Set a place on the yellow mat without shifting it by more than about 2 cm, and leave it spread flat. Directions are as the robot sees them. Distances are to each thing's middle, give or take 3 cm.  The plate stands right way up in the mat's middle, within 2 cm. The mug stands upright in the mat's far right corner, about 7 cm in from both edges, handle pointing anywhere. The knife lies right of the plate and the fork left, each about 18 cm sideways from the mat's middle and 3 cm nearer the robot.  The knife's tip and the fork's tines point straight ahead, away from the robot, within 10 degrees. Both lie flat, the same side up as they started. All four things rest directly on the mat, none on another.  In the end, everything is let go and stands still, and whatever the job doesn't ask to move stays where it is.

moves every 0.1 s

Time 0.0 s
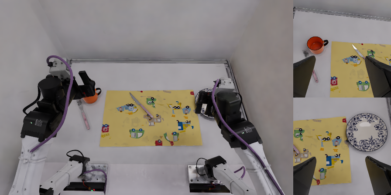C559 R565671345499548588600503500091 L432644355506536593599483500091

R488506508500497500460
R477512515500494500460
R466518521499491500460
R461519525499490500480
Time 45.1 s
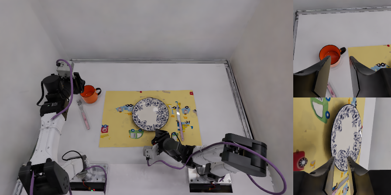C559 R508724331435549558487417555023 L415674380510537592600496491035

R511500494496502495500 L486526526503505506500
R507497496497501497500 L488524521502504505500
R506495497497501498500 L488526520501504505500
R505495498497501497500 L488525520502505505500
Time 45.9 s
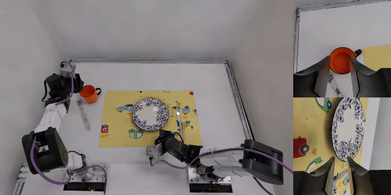C559 R513721330438553558486420558023 L406692392510541591599503488034

R506485502497503499500 L486528520501504504500
R511481502496504500500 L485534521499504504500
R516481502495504500500 L485533522499504504500
R513486501495503499500 L490518518502504504500
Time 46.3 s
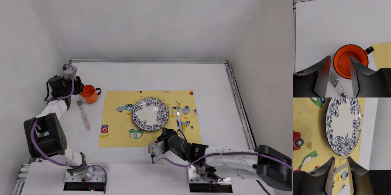C559 R516716330440553560490421560023 L401707397510547587599503486034

R519489501494503499500 L490511519503504503500
R525494500492503499500 L490506519503503503500
R534493500491505499500 L492500517504503503500
R536490499491505501500 L494498512503503502500
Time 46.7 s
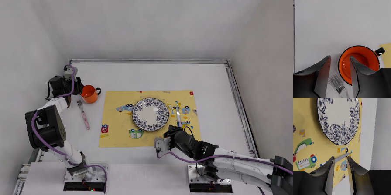C559 R525713333444555562496423564023 L399712400510549587599504486034

R535489497490503501500 L498494507504503502500
R534490496488502500500 L499489506504503501500
R533485497488502502500 L499490506504503501500
R531480497489501503500 L499490506504502501500
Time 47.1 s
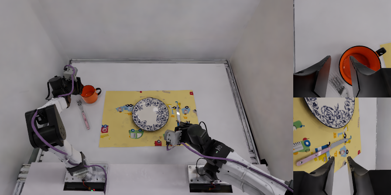C559 R538708335449556565508428569023 L398712401511548587599505485034

R519485495492498502500 L499492505503502501500
R518483495493497502500 L500495504
R518480497494498504500 L500498502
R513481498495497503500
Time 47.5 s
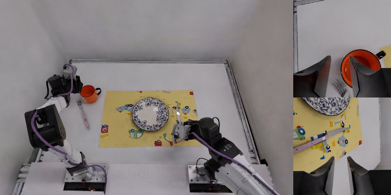C559 R548703337452559565516433572023 L398709402512546588598506483034

R515475500498499505500 L500502499
R512474498498497506500 L500502499
R520471500499500507500
R525466503500502508500
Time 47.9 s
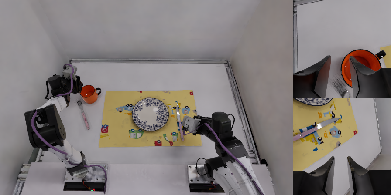C559 R557696339456556570527434570023 L398710402512546588598506483034

R521469502500500507500 L500502499
R517474501499499507500
R506482499499496505500
R503484499500495505500
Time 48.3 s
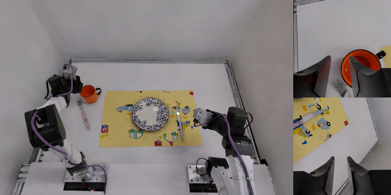C559 R567690341460554574537436567023 L398710402512546588598506483034

R502485499500495505500
R504483500501497505500
R502485500501497504500
R498487500501495503500
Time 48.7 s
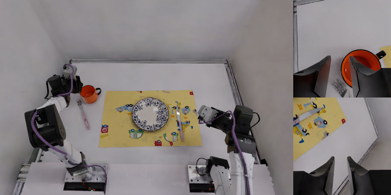C559 R571687342460553575541437566023 L398710402512546588598506483034

R497488499501496502500
R499488500501497502500
R500488500501497502500
R501489501501498502500
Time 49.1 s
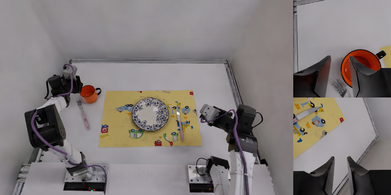C559 R573686342462553576543438565023 L398710402512546588598506483034

R501489501
R498490501501497501500
R496490500501496501500
R493491499501495501500
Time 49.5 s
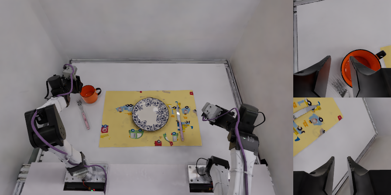C559 R575685343463553577545438564023 L398710402512546588598506483034

R493491499501495501500
R493492499501495501500
R493492499501495501500
R494493499501496501500
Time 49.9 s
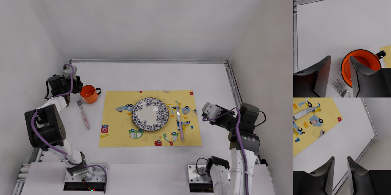C559 R574683343461552576543437565023 L398710402512546588598506483034

R495497499501497501500
R497500499
hold
hold
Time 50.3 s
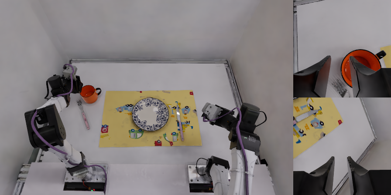C559 R573683343459551575542437565023 L398710402512546588598506483034

hold
L499508499498500500500
L499514499496500499500
L499522499494500498500
L499524499494499498500
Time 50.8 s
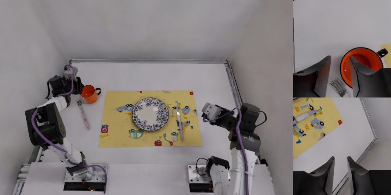C559 R573683343459551575542437565023 L398714402513549586598504483034

L499521499495500498500
L499512500497500499500
L499509500498500499500
L499507501498500500500
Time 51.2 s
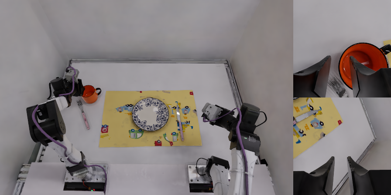C559 R573682343459551576542437565023 L398719401513552584599502483034

L499507501
L499508501498500499500
L499505501
L499503502
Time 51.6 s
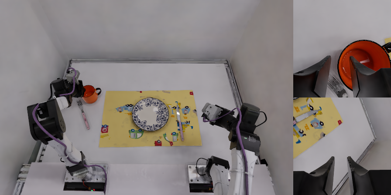C559 R573682343459551576542437565023 L398723401514555583599501483034

L499502502499500500500
L499501502
L499501502
L499499503
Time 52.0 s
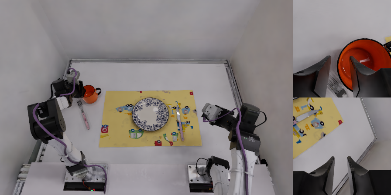C559 R573683342459551575542437566023 L398724401514556582599500483034

L498498503
L498497503
L498496503
L498496503
L498496503
L499496503
L499496503
L499496503
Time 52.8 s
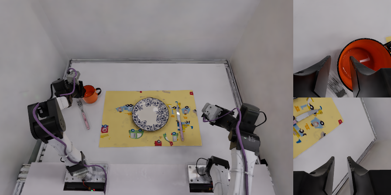C559 R573683342459551575542437566023 L398724401514556582599500483034

L499496503
L499498501
hold
hold
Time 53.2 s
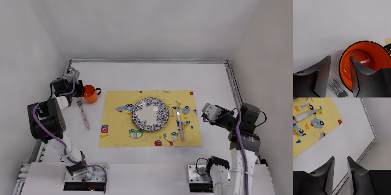C559 R573683343459551576542437565023 L398723402514555582599500483034

L500501499499500500465
L500501499500500500465
L500500500500500500477
L500501500500500500494
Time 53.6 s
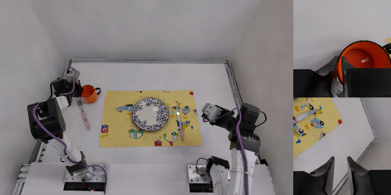C559 R573683343459551576542437565023 L398723401514555582599500483007

L500501500500500500494
L500501500500500500494
L500496499
L501491498
L501484497499499500494
L501477496
L507469496500498500494
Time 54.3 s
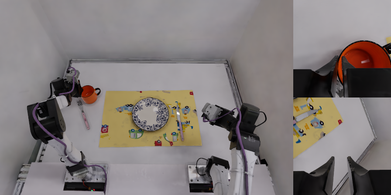C559 R573683343459551576542437565023 L397723400513558581599500484007

L515460498
L514460502504499500494
L512461507507500500494
L511464511508501499494
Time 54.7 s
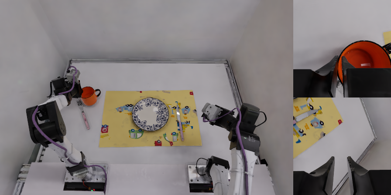C559 R573683343459551576542437565023 L399722397511562577599500486007

L508466512509500499494
L507466513510501499494
L507465514510501499494
L507467513510501499494
